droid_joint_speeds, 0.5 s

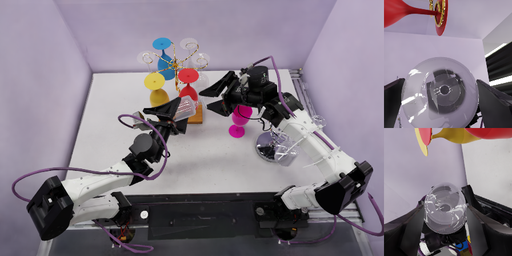R joints 30 76 80 -31 -22 77, 285 -24 358, 53 74 -40, -20 -35 -91, 56. L joints -50 61 28 45 -30 -97, 274 63 329, 93 -33 18, -10 26 96, 91. Camera -204 25 954, 53 0 -84, -2 -100 -2

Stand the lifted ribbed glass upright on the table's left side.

[0.00, 0.00, 0.00, 0.00, 0.00, 0.00, 0.83, 0.00, 0.00, 0.00, -0.01, 0.00, 0.00, 0.00]
